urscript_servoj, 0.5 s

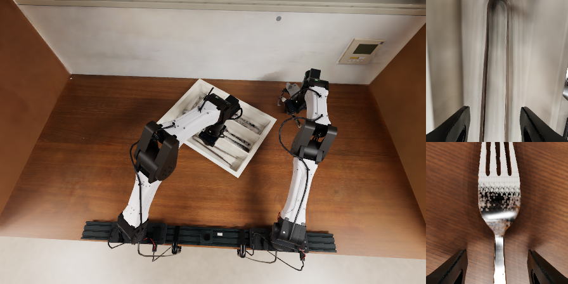R joints -13 158 149 -65 -7 -35, 574 -364 16, 29 5 -96, 38 -92 6, 46. L joints -38 129 111 -74 -11 -97, 363 15 66, 5 18 -98, 86 -51 -5, 39. Camera -29 -22 819, 45 2 -89, 5 -100 0
servoj([-0.2230, 2.7581, 2.5968, -1.1261, -0.1216, -0.6152]) # right
rq_move(129) # right
servoj([-0.6669, 2.2557, 1.9406, -1.2892, -0.1922, -1.6854]) # left
rq_move(148) # left

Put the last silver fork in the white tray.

servoj([-0.2206, 2.7592, 2.5798, -1.1216, -0.1106, -0.6131]) # right
rq_move(128) # right
servoj([-0.6672, 2.2329, 1.9620, -1.2938, -0.1931, -1.6851]) # left
rq_move(147) # left
